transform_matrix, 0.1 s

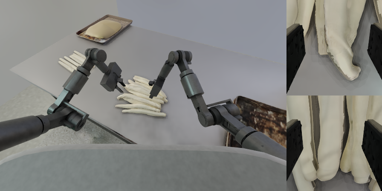R 568 -48 136, 3 27 -96, 94 -34 -7, 43. L 618 162 136, 6 -36 -93, -96 23 -15, 45. Base. Camera 63 -2 808, 59 2 -81, 1 -100 -1
right matrix: 0.348 0.937 0.028 0.568 0.900 -0.343 0.268 -0.048 0.260 -0.069 -0.963 0.136; gripper: 0.043
left matrix: -0.264 -0.963 0.061 0.618 -0.904 0.225 -0.362 0.162 0.335 -0.151 -0.930 0.136; gripper: 0.045
base: 0.000 0.000 0.000

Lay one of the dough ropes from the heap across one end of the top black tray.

right matrix: 0.349 0.937 0.031 0.569 0.900 -0.344 0.268 -0.044 0.262 -0.065 -0.963 0.131; gripper: 0.042
left matrix: -0.259 -0.964 0.058 0.618 -0.906 0.221 -0.361 0.162 0.335 -0.146 -0.931 0.130; gripper: 0.043
base: 0.000 0.000 -0.001
